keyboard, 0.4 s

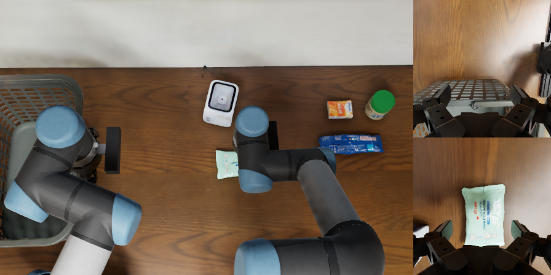R 105 1332 402, 0 100 1, 5 1 -100, 85. L -249 1054 284, 0 100 0, 2 0 -100, 85. Camera 1412, 0 95 32, 100 0 0

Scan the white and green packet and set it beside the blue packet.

R> w1
